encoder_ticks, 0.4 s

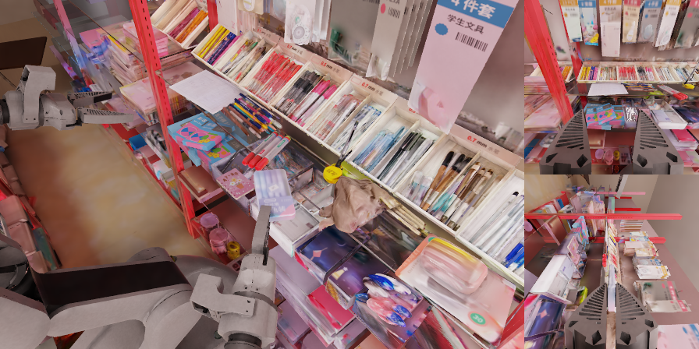R joints -118 -43 21 -105 -65 43 -33, 388 -218 290, 73 69 1, -2 0 100, 18. L joints 158 -18 -7 -164 0 7 -18, 304 270 326, 93 2 -36, 2 -100 0, 119. Camera 110 -563 840, 44 56 -70, 78 -63 -1
705,1557,2289,851,1310,2539,1675,18,3842,1843,1964,179,2050,2124,1843,119

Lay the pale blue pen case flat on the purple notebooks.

632,1663,2274,820,1246,2441,1647,13,3842,1843,1964,179,2050,2124,1843,119
